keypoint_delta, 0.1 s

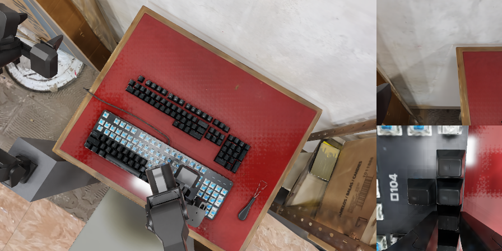R -41 856 -110, 1 100 4, -50 4 -86, 12. L -310 600 266, 39 63 67, 86 2 -52, 86. Camera 890, 0 99 10, 100 0 0

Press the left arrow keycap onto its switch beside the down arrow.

R500501500506499511493500488 L500500500504500498496500502
